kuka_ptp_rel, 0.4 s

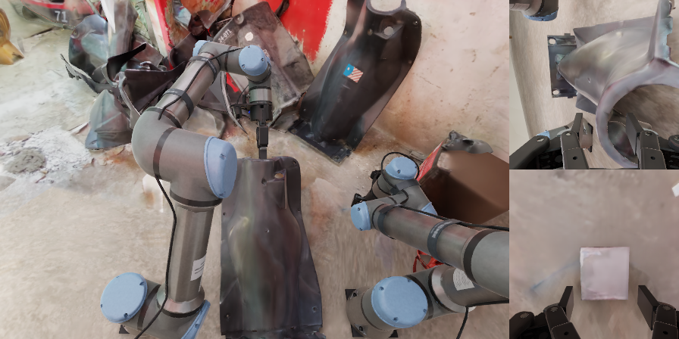R joints -76 -85 -146 -39 90 35, 331 -398 20, 0 0 -100, -37 -93 0, 66. L joints -107 -128 -56 -140 73 -104, 426 0 244, -82 -6 -57, 57 5 -82, 45. Camera -134 40 980, 57 -2 -82, 1 -100 3

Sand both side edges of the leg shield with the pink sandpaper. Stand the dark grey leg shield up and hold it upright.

R: PTP_REL {A1 0.00, A2 -0.53, A3 -0.18, A4 0.70, A5 0.00, A6 0.00}
R: GRIP(66.4)
L: PTP_REL {A1 -0.25, A2 0.88, A3 -2.19, A4 1.35, A5 -0.20, A6 -0.15}
L: GRIP(44.8)
